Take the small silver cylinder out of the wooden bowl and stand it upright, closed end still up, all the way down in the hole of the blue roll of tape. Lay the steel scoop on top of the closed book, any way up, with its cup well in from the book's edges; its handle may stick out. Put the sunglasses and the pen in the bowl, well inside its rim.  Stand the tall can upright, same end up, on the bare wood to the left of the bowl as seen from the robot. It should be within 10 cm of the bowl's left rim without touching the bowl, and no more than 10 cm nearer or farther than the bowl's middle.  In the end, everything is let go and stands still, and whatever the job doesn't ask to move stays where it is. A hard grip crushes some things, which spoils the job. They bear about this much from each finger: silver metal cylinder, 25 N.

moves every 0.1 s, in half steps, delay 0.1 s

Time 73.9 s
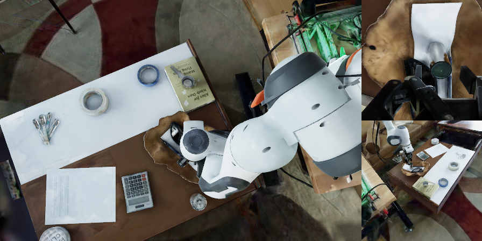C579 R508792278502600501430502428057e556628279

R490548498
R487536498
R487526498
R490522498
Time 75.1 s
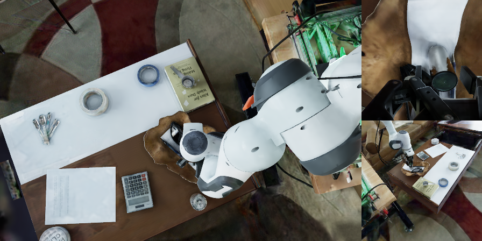C579 R507800278501600500429501429057e553636280

hold
hold
hold
hold
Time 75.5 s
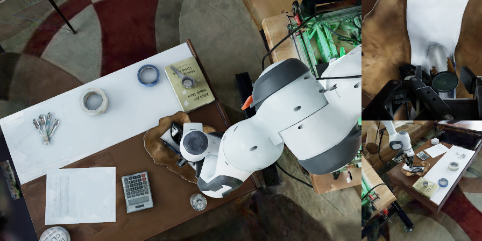C579 R507801278500600500430500429057e553636281

hold
hold
R502498499500502500460
R502498499500502500460
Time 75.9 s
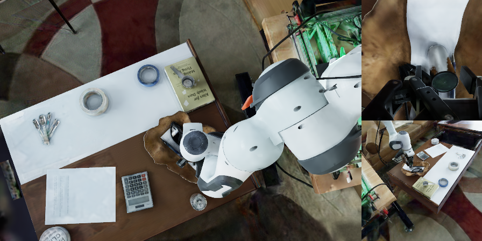C579 R507801278500600500430500428056e553636281

R502498499500502500460
R502498499500502500460
R502498499500502500464
R502498499500502500466
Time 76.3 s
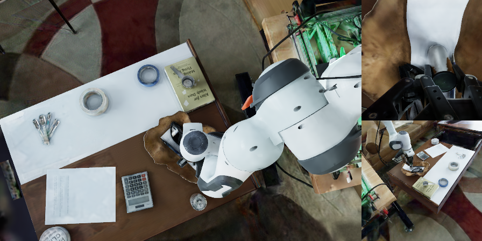C579 R507801278500600500430500428034e553636281

R502498499500502500466
R502498499500502500466
hold
hold
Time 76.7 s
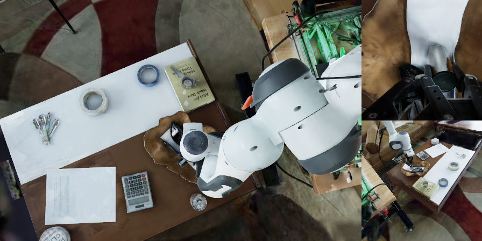C579 R507801278500600500430500429034e553636281

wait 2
R500474500
R500448500
R493408517
R488372535
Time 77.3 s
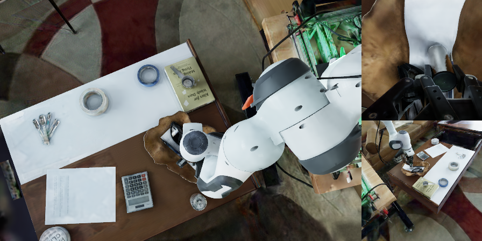C579 R506799278499600500430499429034e553634281

R473362576
R464362608500502494490
R455388640501500492490
R448416657499500490490
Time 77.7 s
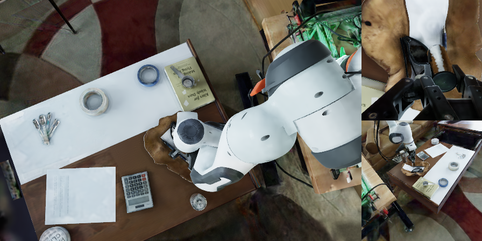C579 R499783287496600501428498431034e555622284

R442446665498500491490
R439468664498500491490
R433486661496498493490
R423496655498498494490
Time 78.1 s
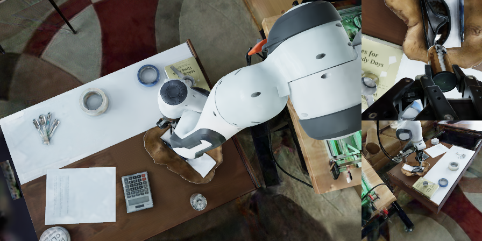C579 R489774311498600501426500433034e551616296

R416508653498498494490
R411522654
R411538657499496496490
R410552658
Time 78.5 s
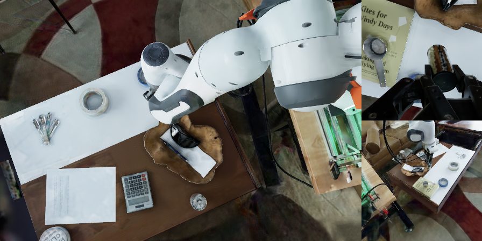C579 R478772334499600500424499435034e546619308

R415568649502496496490
R419578639502496496490
R433592609502494496490
R445600583502494496490
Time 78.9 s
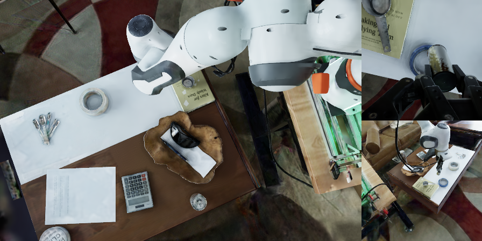C579 R467778355499600499423499437034e541631320

R462596551502492496490
R474588528502492496490
R485562513502492496490
R490538506502494496490
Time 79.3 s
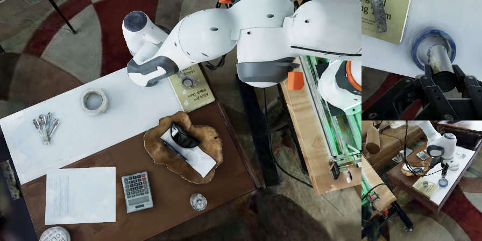C579 R462790363499600500423499436034e539644326

R492520507500496497490
R494508508
R497506508
R499506508
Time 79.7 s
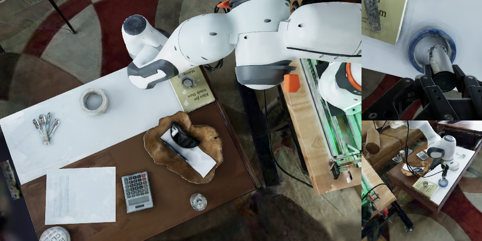C579 R461792363498600500424499435034e539648326

R502508509
R504508507
R503506503
hold
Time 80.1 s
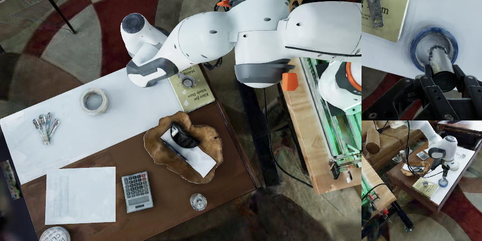C579 R461793364500600500424500435034e539649327

hold
hold
R500498497
hold
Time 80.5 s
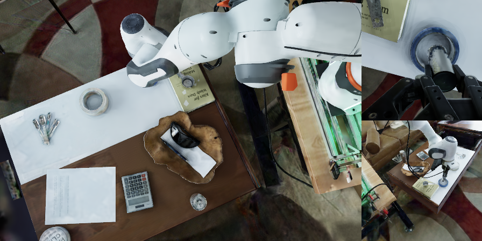C579 R461794364500600500424500435034e539650327

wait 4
R503516500
R503532500
R503544503
R498552504
R494548505
R492542507
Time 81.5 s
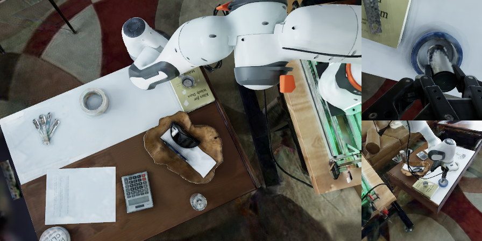C579 R462798363501600500424501435034e539654327

R488530508
R488522508
R488516508
R490512506
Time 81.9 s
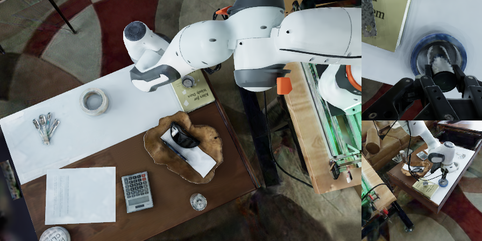C579 R462803363501600500424501435034e540658328

R492508507
R492506507
R494506505
R494504505
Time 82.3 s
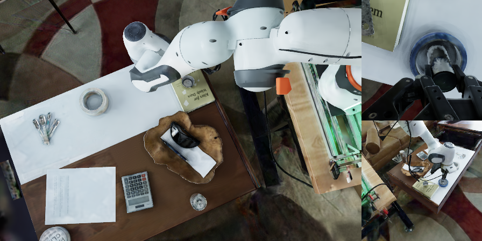C579 R462803364501600500424501435034e540659328

R497504505
R498504504
hold
hold
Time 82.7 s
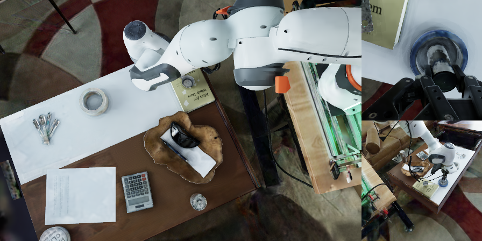C579 R461804364500600500424500435034e540660329

hold
hold
hold
R500498500502498499522
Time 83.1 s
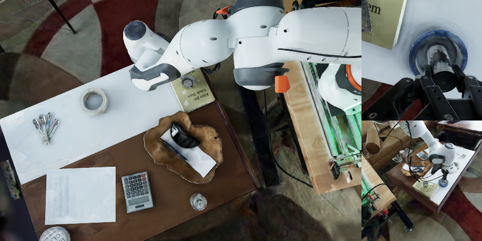C579 R461804364500600500424500435034e540660329

R500498500502498499522
R500498500502498499522
R502500499500500497515
R503500500500500497506
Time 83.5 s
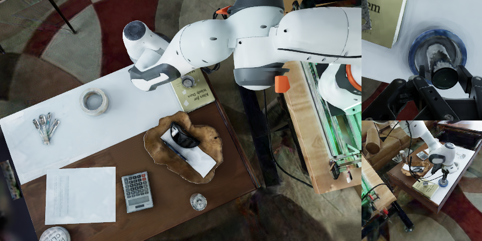C579 R461804364500600500424500434053e540660329

hold
hold
R503500503
hold
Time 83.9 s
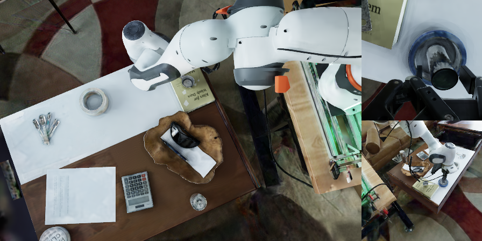C579 R461804364501600500425500434056e540660329

hold
hold
hold
R500482500
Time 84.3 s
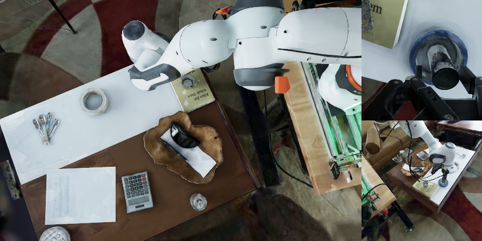C579 R461804364501600500425501434056e540660329

R500464500
R500432500
R503402497
R509386495
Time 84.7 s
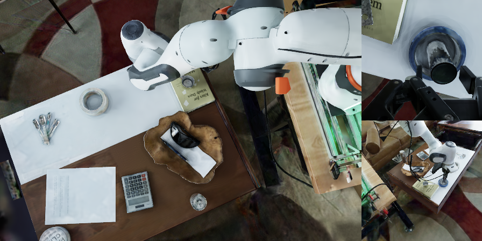C579 R459801365500600501425501434056e540658328

R518382490
R526396488
R531412487
R535440488
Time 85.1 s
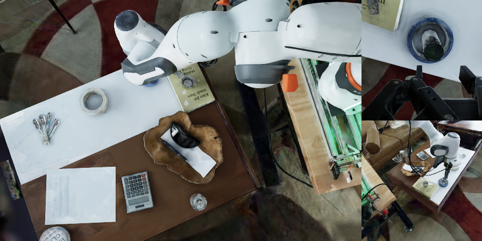C579 R457787366499600502424501435056e539648327

R533462490
R532476491
R527484492
R523484490
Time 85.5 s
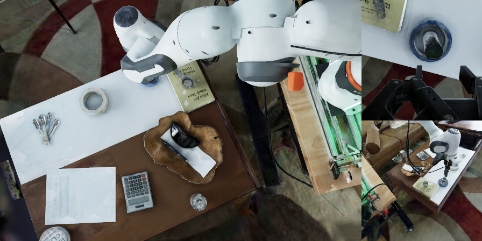C579 R458783365500600501423501436056e539643326

R519484491
R518484493
R516488494
R515496495
